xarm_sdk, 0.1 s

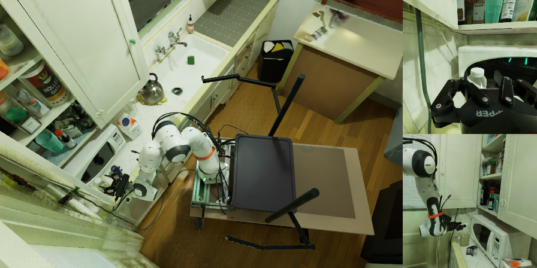R 623 201 214, 99 -15 -1, -15 -99 0, 70. Camera -25 549 1644, 5 -46 -89, -99 -11 0
arm.set_servo_cartesian([622.5, 201.3, 214.2, 173.7, -89.3, -2.2])
arm.set_gripper_position(673)

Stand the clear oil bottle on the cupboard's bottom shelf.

arm.set_servo_cartesian([653.5, 201.6, 206.5, 168.3, -88.0, 4.2])
arm.set_gripper_position(677)
